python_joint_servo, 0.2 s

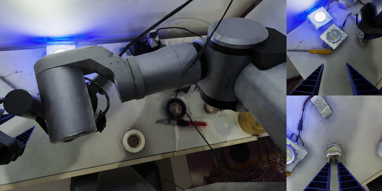R joints -67 -12 79 -96 -53 88 51, 217 51 33, 7 -6 -100, -68 -73 0, 16. L joints 32 55 -9 -143 38 45 98, 223 199 94, 48 -41 -78, -66 -75 -1, 55. Camera 135 6 623, 20 -20 -96, -17 -97 17
right.servo_j([-1.162, -0.217, 1.385, -1.671, -0.924, 1.537, 0.886])
right.gripper.move(0.016)
left.servo_j([0.555, 0.956, -0.166, -2.492, 0.670, 0.787, 1.702])
left.gripper.move(0.055)

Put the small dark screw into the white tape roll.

right.servo_j([-1.183, -0.222, 1.417, -1.659, -0.942, 1.500, 0.896])
left.gripper.move(0.054)
